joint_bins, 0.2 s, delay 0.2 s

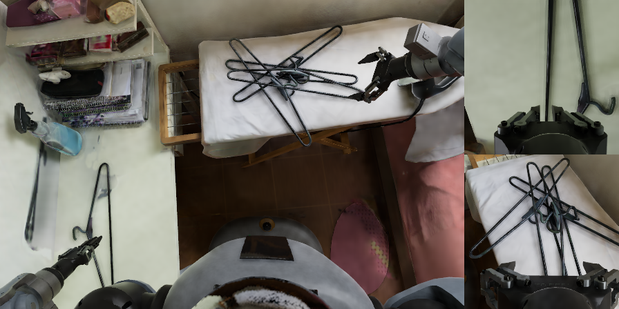R joints -140 -26 95 89 52 -21 -47, 532 -237 119, 22 51 -83, 94 -33 5, 103. L joints 152 -62 -85 -113 120 -24 -30, 83 519 -6, 51 -10 -85, -17 96 -21, 19. Camera 143 0 869, 23 11 -97, 3 -99 -11

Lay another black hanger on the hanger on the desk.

126 111 124 121 129 130 129 255 128 128 128 128 128 128 128 50
